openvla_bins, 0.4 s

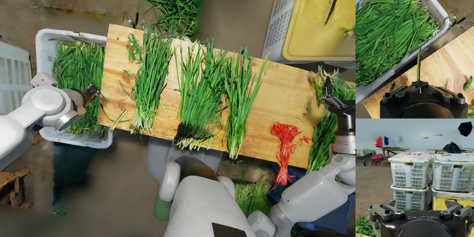R 533 -135 494, 1 -100 8, 100 0 -3, 101. L -329 -108 649, -7 -27 96, 73 -67 -14, 5. Camera 723, -1 18 -98

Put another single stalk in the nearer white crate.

128 128 128 128 128 128 255 84 127 132 128 129 128 7
